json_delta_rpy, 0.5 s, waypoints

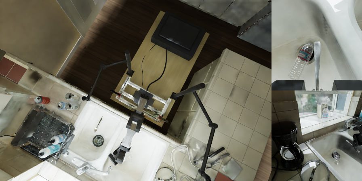R 509 34 -10, 58 -13 -80, -35 -93 -10, 9. Camera 136 -12 1233, -13 -7 -99, -46 89 0

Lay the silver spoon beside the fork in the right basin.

{"arm": {"position": {"x": -31.0, "y": -100.0, "z": 63.8}, "rotation": {"roll": 0.3, "pitch": 1.6, "yaw": 9.6}, "grip": 0.00}}
